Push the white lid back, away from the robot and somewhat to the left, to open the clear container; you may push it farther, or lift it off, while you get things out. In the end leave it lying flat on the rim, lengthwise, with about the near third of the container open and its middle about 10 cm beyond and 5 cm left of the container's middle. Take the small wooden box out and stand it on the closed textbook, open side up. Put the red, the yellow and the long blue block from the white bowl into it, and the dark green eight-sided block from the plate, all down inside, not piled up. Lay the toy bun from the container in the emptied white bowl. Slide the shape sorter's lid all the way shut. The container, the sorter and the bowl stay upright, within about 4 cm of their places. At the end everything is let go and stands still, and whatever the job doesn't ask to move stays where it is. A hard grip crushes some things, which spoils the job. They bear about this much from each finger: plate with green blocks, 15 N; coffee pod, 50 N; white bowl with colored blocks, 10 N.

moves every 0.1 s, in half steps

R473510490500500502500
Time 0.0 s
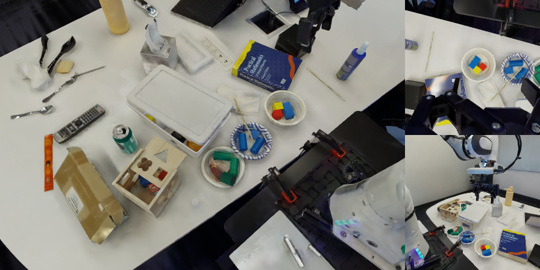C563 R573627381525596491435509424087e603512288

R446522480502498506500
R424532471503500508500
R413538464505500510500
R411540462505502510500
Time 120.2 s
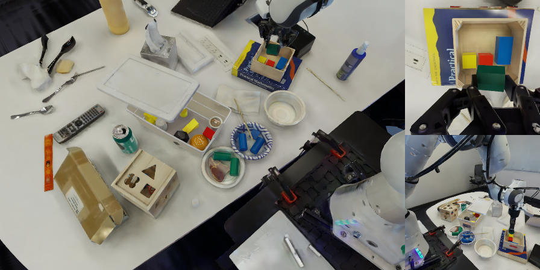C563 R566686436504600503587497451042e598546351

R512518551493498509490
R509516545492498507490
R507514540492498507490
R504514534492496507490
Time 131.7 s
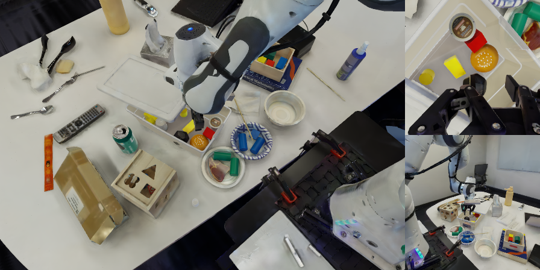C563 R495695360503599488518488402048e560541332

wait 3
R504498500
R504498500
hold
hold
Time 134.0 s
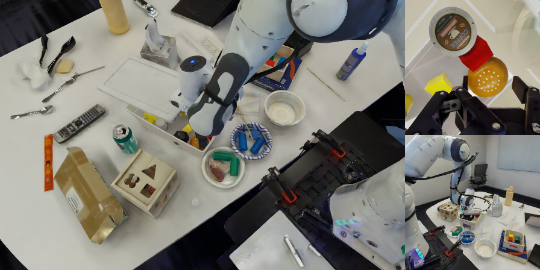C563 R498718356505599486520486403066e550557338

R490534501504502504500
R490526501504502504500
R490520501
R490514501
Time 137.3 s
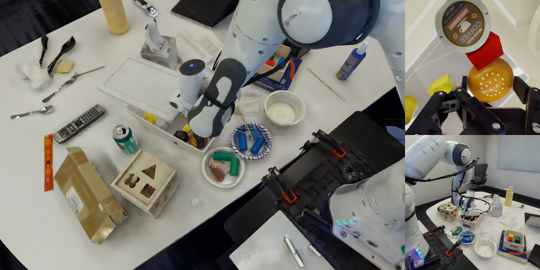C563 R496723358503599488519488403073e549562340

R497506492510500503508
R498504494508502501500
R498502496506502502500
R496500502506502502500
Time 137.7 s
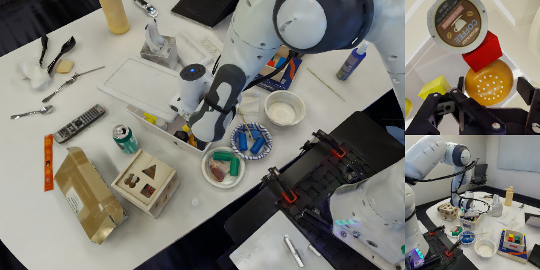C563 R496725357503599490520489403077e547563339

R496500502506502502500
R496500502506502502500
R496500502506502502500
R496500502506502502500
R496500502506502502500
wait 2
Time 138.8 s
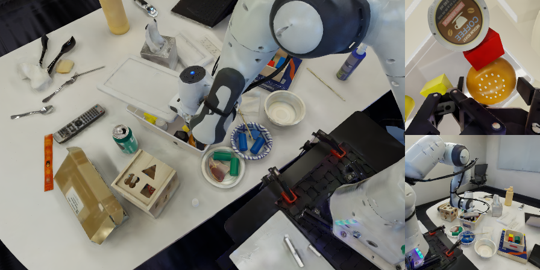C563 R495725358502600492519492402077e546563338

R502498498
R502498498
R502498498500500500460
R502498498500500500460
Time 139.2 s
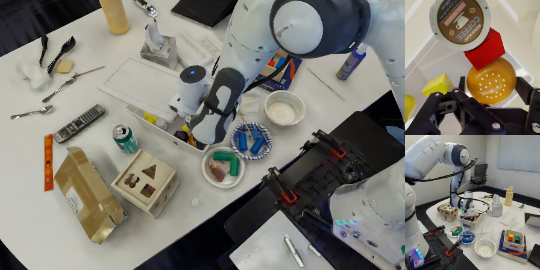C563 R495725358501600493519493402073e546563338

R504498496498500500460
R503500492498500498460
R503500492498500498460
R503500492498500498460
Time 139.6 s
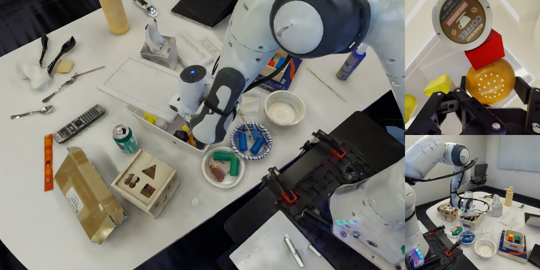C563 R495725359501600493519493402071e546563338

R503500492
R503500492
R503500492
R503500492
R505494490
R505488486
R505482484
R505476484
R503470488
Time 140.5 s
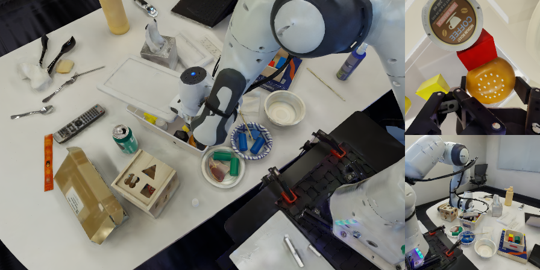C563 R495725356502600492520492402071e546562337

R501464492
R500444498
R498422500
R498380502
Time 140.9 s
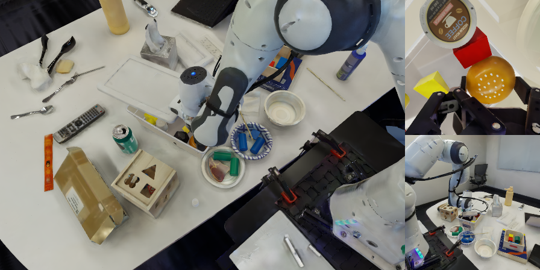C563 R496722354502600492520491402071e547559336

R498346506
R503320510
R507354512
R515350513
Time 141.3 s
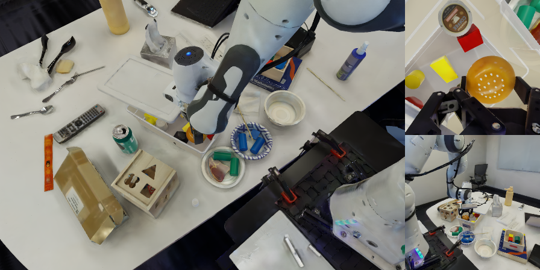C563 R494705355502600492520492402071e553547332

R541384519500514502490
R564404526500522502490
R580422532502526502490
R591442536502530500490
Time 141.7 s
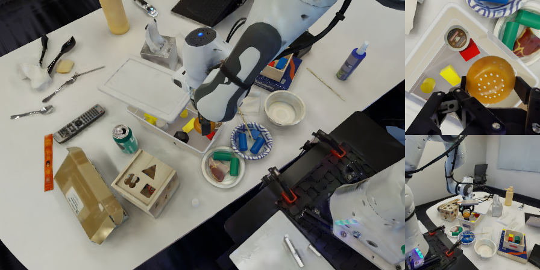C563 R502693357503600492510492401071e562536328

R591456538504534502490
R591464542504536502490
R563470534504528504490
R561472536506528506490
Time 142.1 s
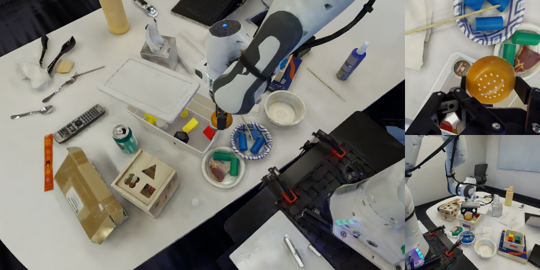C563 R516691361503600492495492400071e568532328

R563472540506530506490
R575472545508534505490
R559472540506528504490
R563474542508528503490
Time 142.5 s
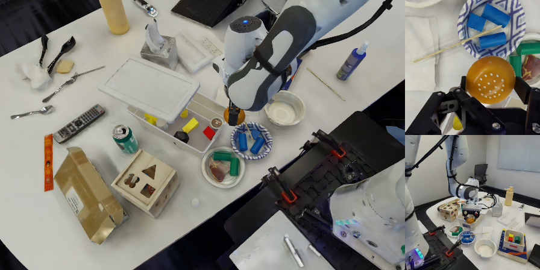C563 R525691364503600492483493402071e571531328

R565476542508530503490
R573480545508534505490
R557480540506528506490
R561486542506528506490
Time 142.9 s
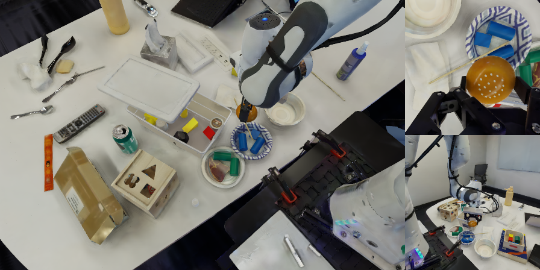C563 R537692368502600493468494405071e574530329

R563492544508530503490
R574496549508534503490
R557494542508526503490
R557504542506526504490
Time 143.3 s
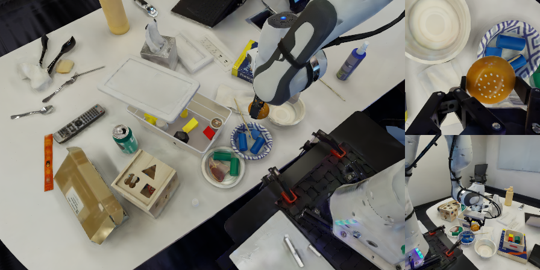C563 R548693372502600495456496410071e577530330

R559512544508528503490
R568522549508532503490
R553518544506526504490
R557524546506526504490
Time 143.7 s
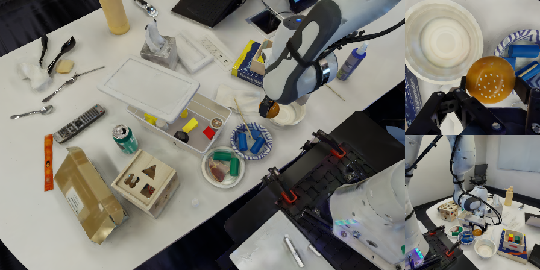C563 R558697375502600496445497417071e579532334

R559526548506528504490
R564528554508530503490
R554524550508526503490
R546522549508522501490
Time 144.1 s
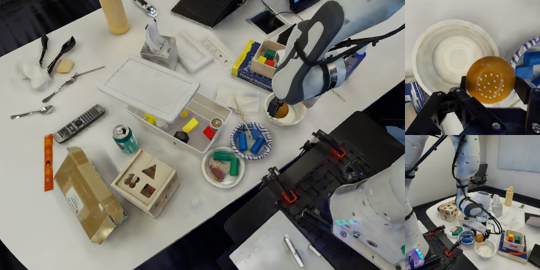C563 R567702377501600496435498424071e582535339

R538518550506520502490
R532514550506518502490
R527512548506516504490
R525510546508514503490
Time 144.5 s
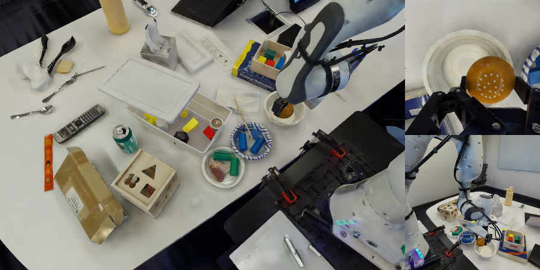C563 R572705379501600497430499429071e583538342

R521508545506514504490
R517506543506512502490
R515504543506510502490
R513502541506510502490
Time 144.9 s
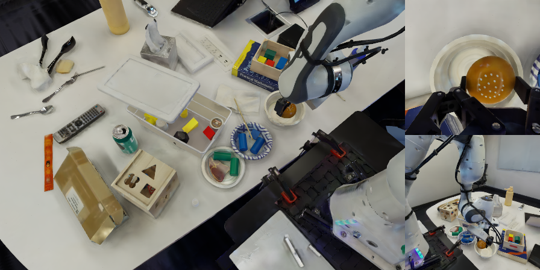C563 R575707381501600497426499433071e585540344

R515502541506510502490
R513500539506508504490
R509498537508506503490
R505496536506504504490
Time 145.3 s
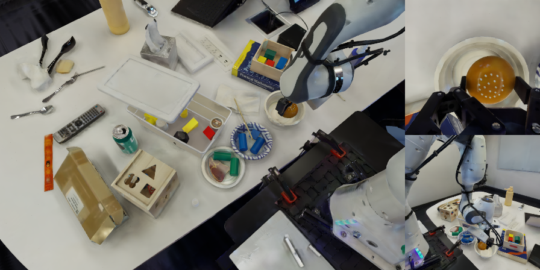C563 R577708381501600497424499435071e586540345

R500494534506504504490
R498494534506502502490
R498494534506502502490
R498494528
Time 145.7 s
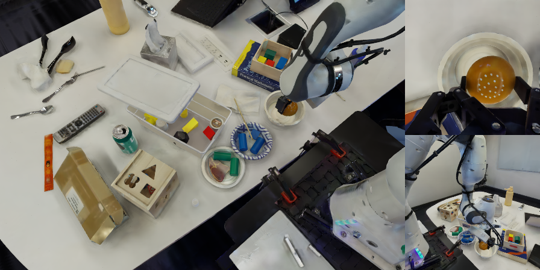C563 R577707384501600499424500435071e586541345

R499496518
R501500510
hold
hold
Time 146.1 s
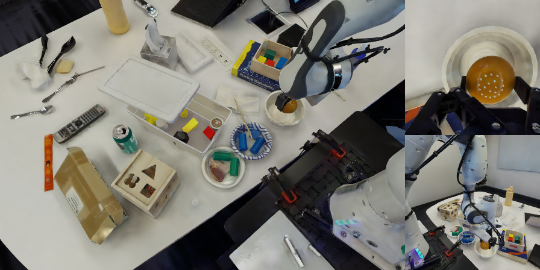C563 R577707386501600500423500436071e586541345

hold
hold
hold
hold
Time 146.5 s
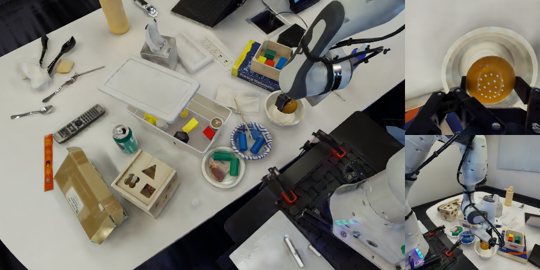C563 R577707386501600500424500435071e586541345

hold
R500520498
R500542498
R500558498
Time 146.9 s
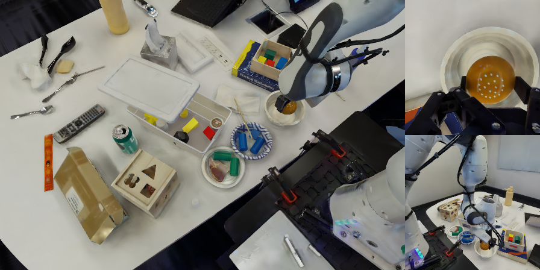C563 R577709385501600500424500435071e586543347

R500564498
R500560500
R500542504
R498534504
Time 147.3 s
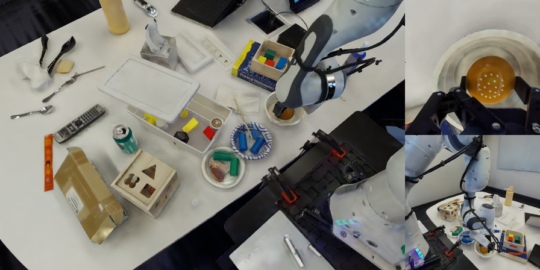C563 R577717385501600500424500435071e584550352

R498526504
R498522504
R500522502
R500522502
